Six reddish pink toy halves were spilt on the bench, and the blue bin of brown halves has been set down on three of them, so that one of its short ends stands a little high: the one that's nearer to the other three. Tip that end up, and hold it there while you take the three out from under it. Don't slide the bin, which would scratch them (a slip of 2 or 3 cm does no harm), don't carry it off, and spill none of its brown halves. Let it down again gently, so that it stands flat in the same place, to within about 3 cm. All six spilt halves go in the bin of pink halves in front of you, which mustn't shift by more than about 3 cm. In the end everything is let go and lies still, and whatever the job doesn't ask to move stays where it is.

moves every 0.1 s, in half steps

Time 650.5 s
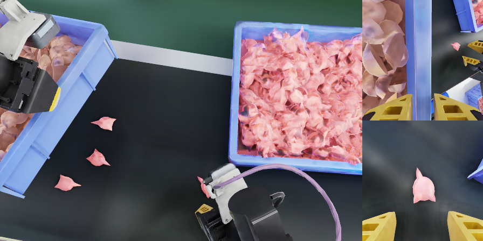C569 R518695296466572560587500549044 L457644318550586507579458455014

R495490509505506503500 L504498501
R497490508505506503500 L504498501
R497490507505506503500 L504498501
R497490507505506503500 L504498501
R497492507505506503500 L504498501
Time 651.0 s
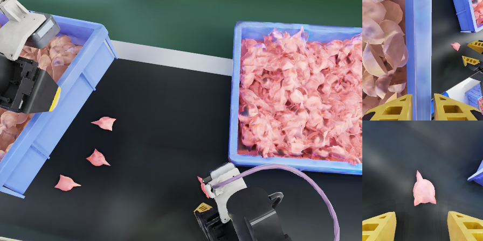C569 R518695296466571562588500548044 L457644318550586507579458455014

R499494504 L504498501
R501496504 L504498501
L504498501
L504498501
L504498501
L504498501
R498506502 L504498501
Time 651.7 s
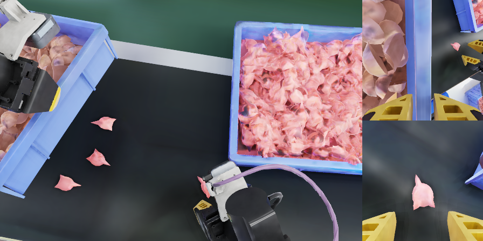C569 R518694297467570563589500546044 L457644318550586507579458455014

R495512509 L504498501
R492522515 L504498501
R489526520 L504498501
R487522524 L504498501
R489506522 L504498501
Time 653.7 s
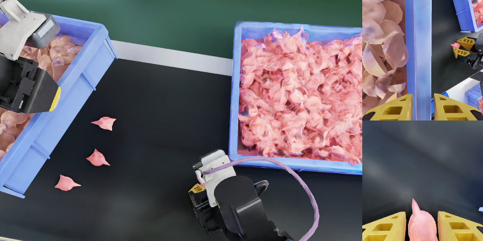C569 R514699305466567566589500546025 L457644318550586507579458455014

R504518489491498495494
R504518489491498495494
R506518487491498495495
R506518487491498495495
R506518487491498495507
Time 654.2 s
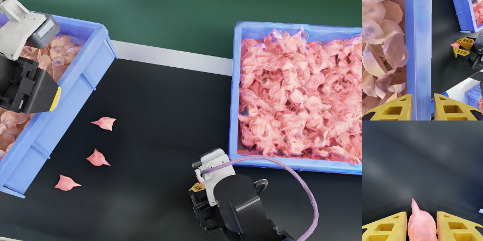C569 R514699305466567566589500546023 L457644318550586507579458455014

R506518487491498495500
R506518487491498495500
R506518487491498495500
R506518487491498495500
R506518487491498495500
R506518487491498495500
R506516487492498497500
R509510480492498497500
R512504474493498497500
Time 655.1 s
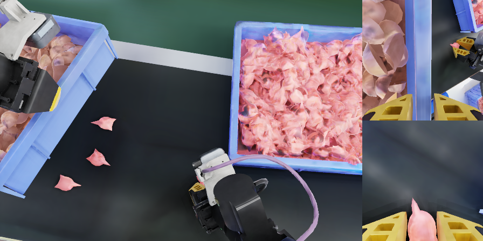C569 R514699305466567566589500546023 L457644318550586507579458455014

R524472460493498497500
R534440444493498497500
R534406455495498497500
R526388472498498498500
R522388499491498495500
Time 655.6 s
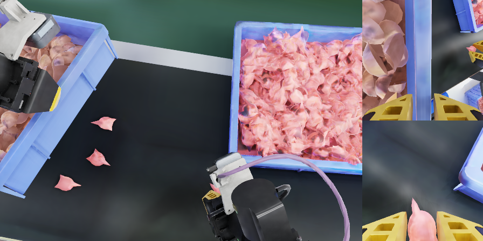C569 R519685299468570564589501545023 L457644318550586507579458455014

R521384517489498494500
R528400542489498494500
R535416558489496494500
R538456563489494494500
R531476562491492495500
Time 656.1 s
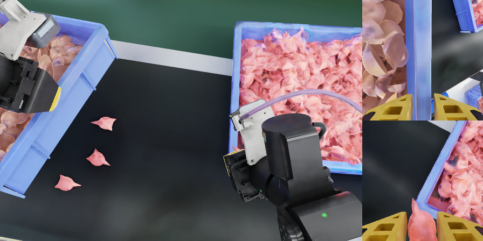C569 R527670309474576559592501540023 L457644318550586507579458455014

R525484561495490497500
R522478569500490498500
R522472578506490499500
R522470582506490499500
R524476581506492499500
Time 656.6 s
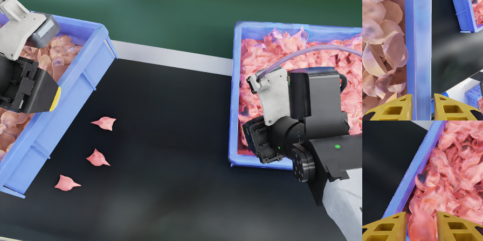C569 R536672323477583551592502539023 L457644318550586507579458455014

R524482583506492499500
R523498577508492499500
R521510572508492499500
R515520560508492501500
R508520557512492500500
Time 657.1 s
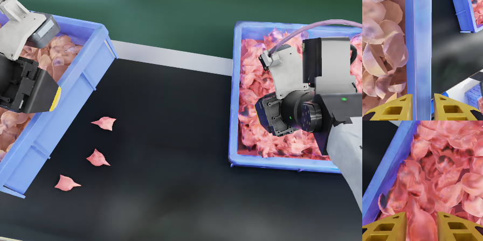C569 R542680333478587544592503539023 L457644318550586507579458455014

R501506550518492501500
R495490549523492503500
R495476545525494502516
R498478541522496501516
R502478540520496499510
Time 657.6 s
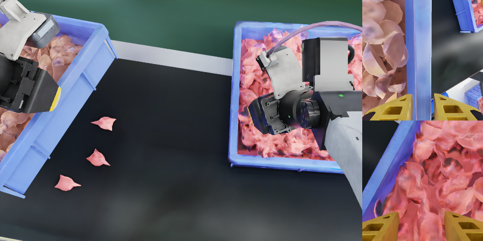C569 R540682335474586543591507542038 L457644318550586507579458455014

R508480539521500495500
R510480541521500495500
R510480541521500495500
R506472538519500495500
R503466532518500495500
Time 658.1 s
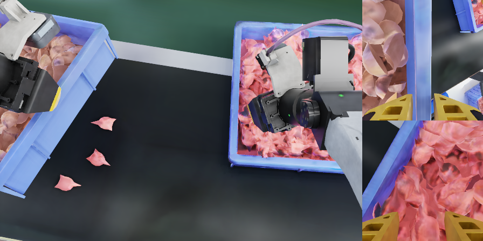C569 R540681336474585545590505543038 L457644318550586507579458455014

R489446520516498498500
R478426513516498500500
R455418498516492502508
R434418477515488506507
R417428458513484508500
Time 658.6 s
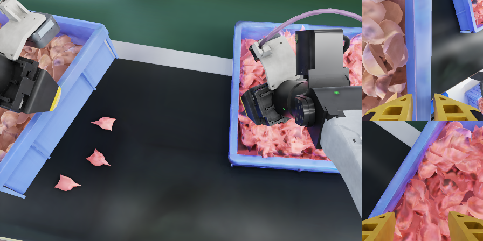C569 R536674338474582550589500546045 L457644318550586507579458455014

R414440448512482510500
R416466440508484513500
R416486438506484513500
R413494442509482517500
R410488451513480518500
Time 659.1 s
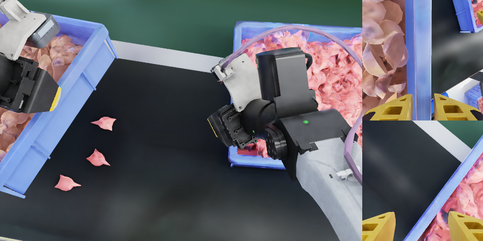C569 R521673328466581548582500557045 L457644318550586507579458455014

R410486455517480520500
R409484457519478521500
R409488457518476524500
R407488459518476526500
R407490459518476526500
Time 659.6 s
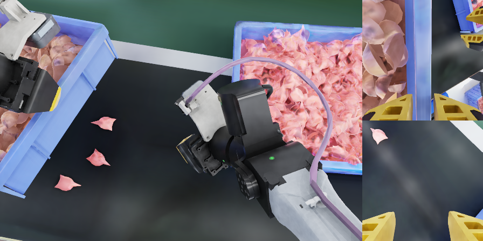C569 R507679320456576547573500568045 L457644318550586507579458455014

R407488457518476528500
R405488457518476528500
R407488459518476528500
R405490459516476526500
R407496457514476524500
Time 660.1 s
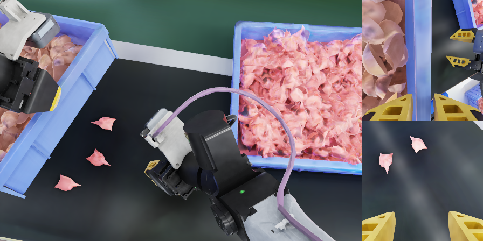C569 R492682312443568546562499578045 L457644318550586507579458455014

R408506455511478523500
R410512453507480521500
R412514452507482519500
R414510454507484519500
R417510458507490517500
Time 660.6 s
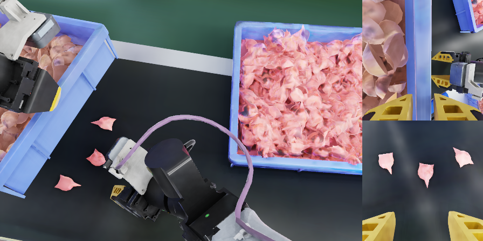C569 R476688304434563540551499586045 L457644318550586507579458455014

R422510465504496516500
R444502476504502514500
R450500487502504512500
R451494497502506512500
R447496498502504512500
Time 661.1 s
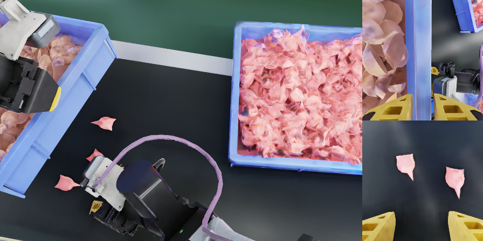C569 R467695299433563539549499587045 L457644318550586507579458455014

R449486499504502512500
R452478505504502514500
R457474508504502514500
R459478508504502514500
R462480504502502514500
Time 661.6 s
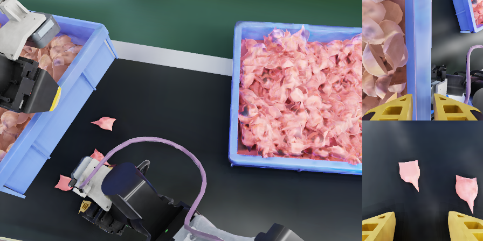C569 R462697300433563540550498587045 L457644318550586507579458455014

R462480502502500512500
R462478504502500512500
R460478506502500514500
R468478503502500512500
R473478498502500512500
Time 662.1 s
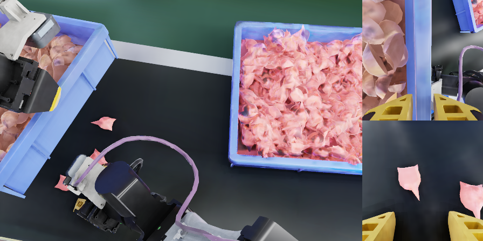C569 R460698301433562540550498587045 L457644318550586507579458455014

R475474496502500512500
R475472496502500512500
R475474496502500512500
R477474497502500512500
R480476499501500510500
R486480500501500508500
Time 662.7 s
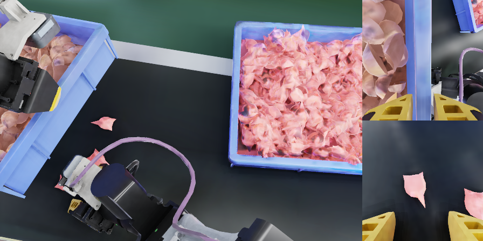C569 R457697301431560540550500587045 L457644318550586507579458455014

R492486501
R498492500
R500494500
R500496500
R500496500
R500496500
R500496500
R500496500
hold
R500496500
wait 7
R492502501500496500500
R486508504500492500500
R475516508500488500500
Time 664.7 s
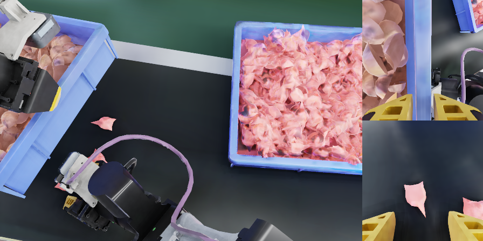C569 R455694302429557541550500587045 L457644318550586507579458455014

R471528506498484498500
R472546502497482494500
R485556494495486493500
R491556491495488491500
R491550493495492493500
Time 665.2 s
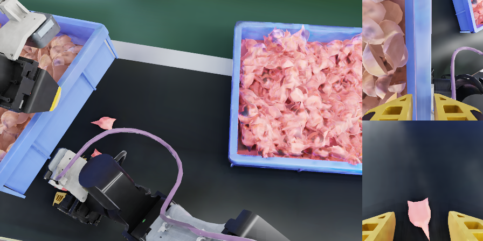C569 R451694303426556538545500589045 L457644318550586507579458455014

R488546498495494495500
R488548498495494495500
R489548496495494495500
R489546496495494495495
R489544494495494495495
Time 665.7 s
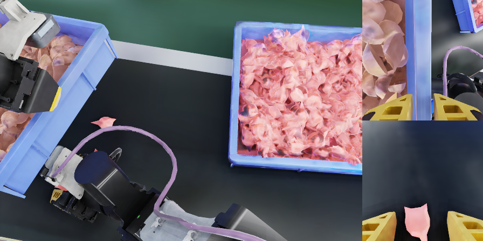C569 R449696305426556538545500589042 L457644318550586507579458455014

R491540493495494495494
R495540491495494495494
R498542488495494495494
R498542488495494495494
R498542488495494495494
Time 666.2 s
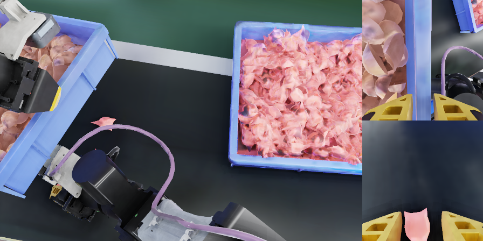C569 R448696305426556537545500589032 L457644318550586507579458455014

R498542488495494495494
R500536488495494495494
R501520492497496496494
R503518492495498495494
R505518493495498495494
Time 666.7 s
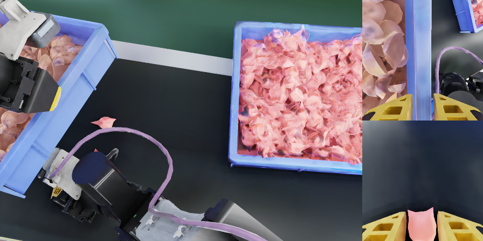C569 R447699305425556536543500590025 L457644318550586507579458455014

R505518493495500495495
R507518493495500495495
R509518493495500495507
R507518493495500495500
R507518493495500495500
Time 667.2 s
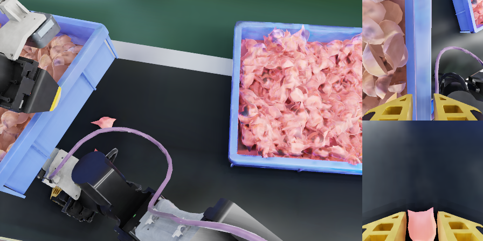C569 R447699305425556536543500590025 L457644318550586507579458455014

R507516493495500495500
R507516493495500495500
R507516493495500495500
R507516495495500495500
R507516495495500495500
R515512490495500495500
R522508487495500495500
R548494485495500495500
R574480483495500495500
R586474483495500495500
R590462505
R588450523
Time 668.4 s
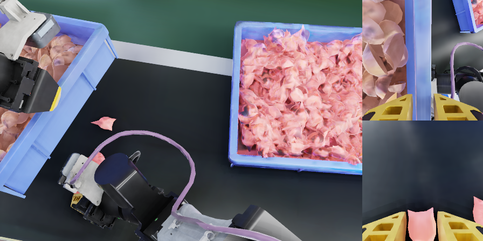C569 R458699301427560532541502591025 L457644318550586507579458455014

R581440531
R578430537507506503500
R571420542508508503500
R565418543508508503500
R567418547508510503500
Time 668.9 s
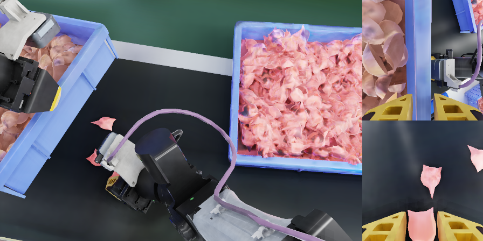C569 R473695308432565533547504588025 L457644318550586507579458455014

R570418548507512503500
R564416549508512503500
R561408556508512503500
R559400560510512503500
R559400558512512502500
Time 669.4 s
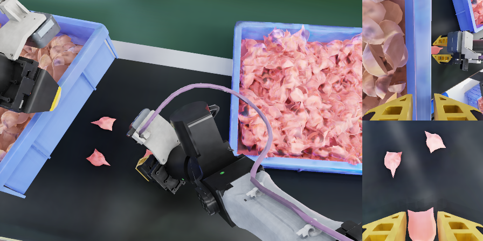C569 R487690316439571535555507583025 L457644318550586507579458455014

R565404555510514501500
R567406555510516499500
R564408553510516499500
R568406553510516497500
R572406552510516497500
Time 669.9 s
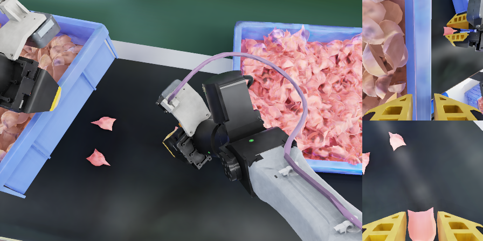C569 R500684324446575538564508576025 L457644318550586507579458455014

R572406552512516496500
R576410551511518494500
R578414551509518493500
R576420549509518493500
R583432553507518491500
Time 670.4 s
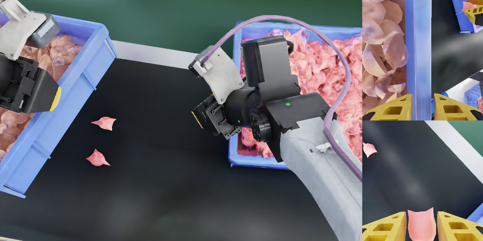C569 R513674333452577542572507569025 L457644318550586507579458455014

R588450552504518489500
R586462548502518488500
R590474547502518488500
R590476549504516487500
R586478550506516487500
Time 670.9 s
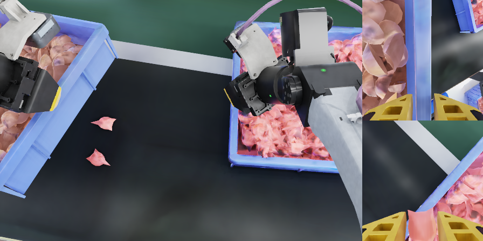C569 R528673342460581542579507561025 L457644318550586507579458455014

R582490549506514487500
R577502545506514489500
R565512541509510491500
R558518536511508492500
R541504534515504492500
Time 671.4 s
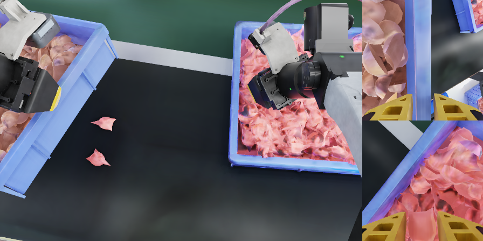C569 R538682346465585539582508556025 L457644318550586507579458455014

R531492534519504493500
R525482531519504493515
R524476529519504495515
R524478525517504493509
R524478523515504494500
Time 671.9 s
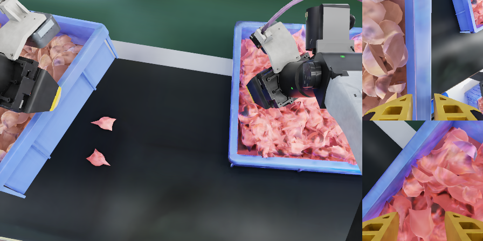C569 R539682347465585540582507557039 L457644318550586507579458455014

R523480521516504496500
R523478521516504496500
R517470518514504496500
R507464509512504496500
R487446496510500499500
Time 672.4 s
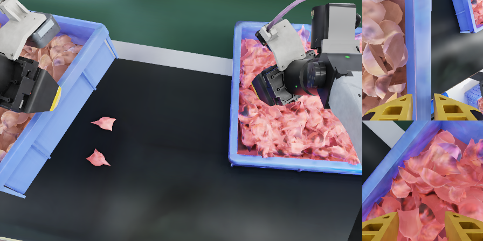C569 R542682349467584544583503556039 L457644318550586507579458455014

R474424488510498501500
R456412474512496502506
R438408461513494506506
R424426449511492508500
R420452439508494511500
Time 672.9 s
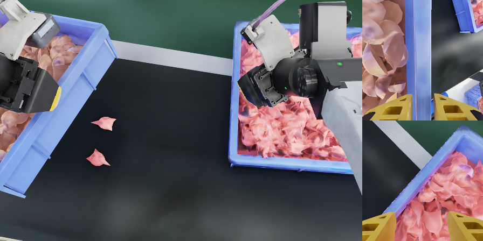C569 R533672344464581547580500560044 L457644318550586507579458455014

R425468444508494511500
R422476453512494512500
R421472459516494516500
R424468465519494517500
R425470469521494517500
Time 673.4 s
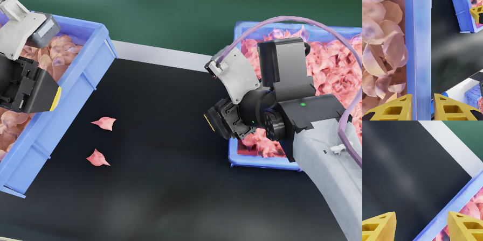C569 R518676332458579544575503567044 L457644318550586507579458455014

R425472473523494519500
R423482471523494519500
R423484473523494519500
R424484475523494521500
R426480479525494521500
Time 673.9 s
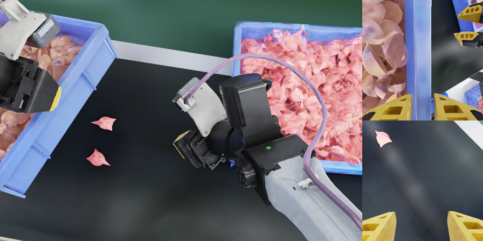C569 R505683323449574544568504573044 L457644318550586507579458455014

R426480479525494521500
R424478481525496521500
R424478481525496521500
R424480481523496521500
R424486481521498519500
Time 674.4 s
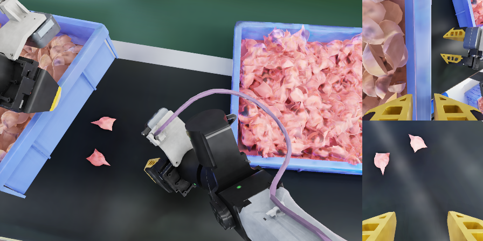C569 R491687314441567545562501579044 L457644318550586507579458455014

R424492479519500519500
R424504479514502516500
R431510482510504513500
R449498495508508513500
R454496505508510511500
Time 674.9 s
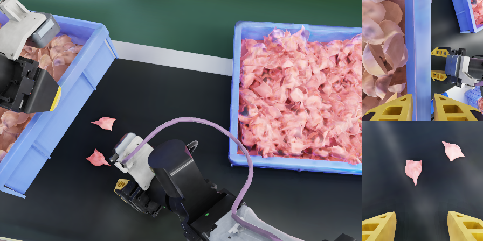C569 R479692308437562546558500581044 L457644318550586507579458455014

R457496510508510511500
R455500509505508509500
R459492510505506509500
R460480520508508511500
R460470528508508513500
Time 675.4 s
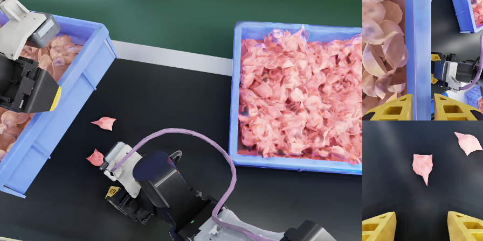C569 R474697306438564546560500580044 L457644318550586507579458455014

R460470530508506515500
R461472526508504513500
R463474524508504513500
R463472522508504511500
R463472524508504513500
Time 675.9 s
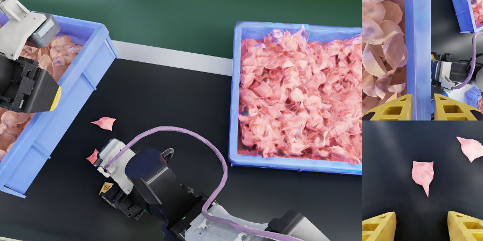C569 R472699308438563547560499580044 L457644318550586507579458455014

R467468523506504513500
R471468520506504511500
R474468518506504511500
R476468516506504511500
R478472513505504509500
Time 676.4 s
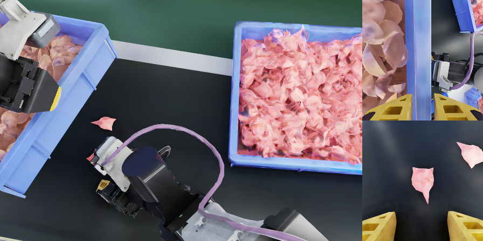C569 R470698309438562547560499580044 L457644318550586507579457455014

R478472513505504509500
R482474513505504509500
R487482508503502508500
R495490505
R498496502
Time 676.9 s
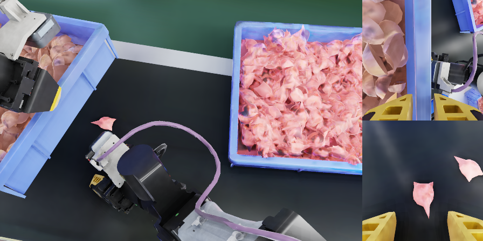C569 R468695311436559550561500579044 L457644318550586507579457455014

hold
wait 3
R494506503
R491510507
R484518514
R482520515
